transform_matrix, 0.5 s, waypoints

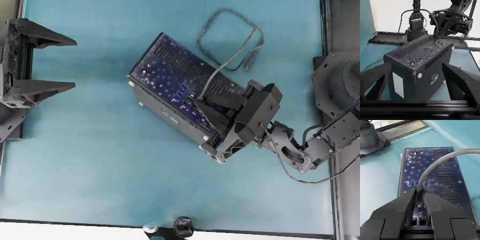R -72 -58 244, 60 73 -34, 77 -64 0, 7. L -5 177 295, -1 -100 -6, -100 1 2, 73. Camera -221 -12 819, 20 -1 -98, -4 -100 0
right matrix: 0.215 0.771 0.599 -0.072 0.263 -0.636 0.725 -0.058 0.941 0.002 -0.340 0.244; gripper: 0.007
left matrix: 0.022 -1.000 -0.008 -0.005 -0.061 0.006 -0.998 0.177 0.998 0.023 -0.061 0.295; gripper: 0.073

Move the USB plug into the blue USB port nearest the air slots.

right matrix: 0.240 0.776 0.584 -0.037 0.150 -0.623 0.767 -0.038 0.959 -0.097 -0.266 0.251; gripper: 0.000
left matrix: 0.023 -1.000 -0.008 -0.005 -0.060 0.006 -0.998 0.177 0.998 0.023 -0.059 0.295
